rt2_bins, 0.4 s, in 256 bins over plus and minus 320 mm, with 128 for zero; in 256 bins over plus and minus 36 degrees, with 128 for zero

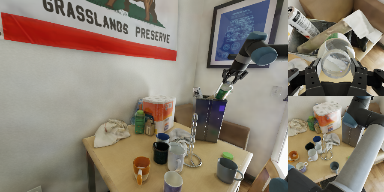R 476 -366 494, 41 -38 -83, -70 -71 -1, 49. Camera 196 585 540, 76 -61 -20, -62 -78 4

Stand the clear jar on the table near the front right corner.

0 126 130 132 128 128 128 154
